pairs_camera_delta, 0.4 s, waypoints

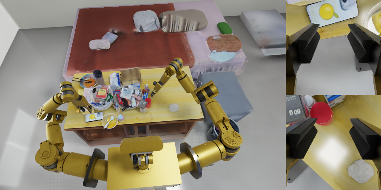R 93 -13 1322, -20 36 91, 66 -64 40, 45. L -426 121 1255, 2 46 89, 100 7 -6, 40. Camera 1322, -1 -52 -85

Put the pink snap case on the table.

R: position x=-106 y=-12 z=+14 rotation rx=+2.4 ry=-8.6 rz=-8.0 grip=+1 | L: position x=+2 y=+0 z=+0 rotation rx=+0.1 ry=-0.1 rz=+0.0 grip=+1
